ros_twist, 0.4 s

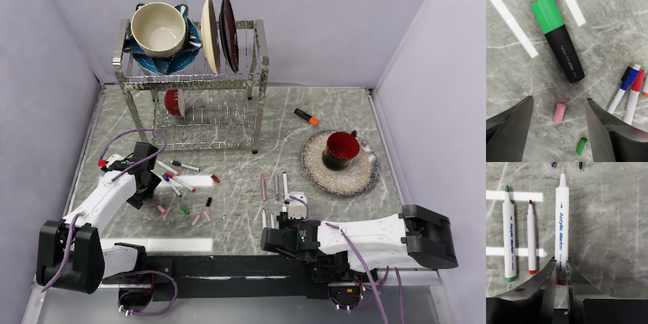R 121 -143 38, 71 1 -70, 4 -100 2, 12. L 224 310 68, 28 38 -88, 86 -51 5, 59. Camera -172 20 956, 50 -3 -87, -1 -100 2

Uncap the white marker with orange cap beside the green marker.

right_twist: {linear: {x: 0.000, y: 0.011, z: -0.018}, angular: {x: 0.02, y: 0.00, z: 0.01}}
right_gripper: {position: 0.025}
left_twist: {linear: {x: 0.049, y: 0.124, z: -0.013}, angular: {x: -0.14, y: 0.08, z: 0.67}}
left_gripper: {position: 0.060}
